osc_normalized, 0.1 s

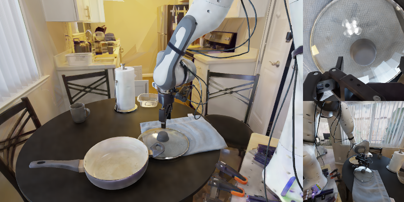R 490 -78 124, -2 1 -100, -27 96 1, 89. Camera 109 572 568, 54 -75 -39, -82 -58 -2

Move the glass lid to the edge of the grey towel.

[0.005, 0.004, -0.025, -0.004, -0.001, 0.010, -1.00]
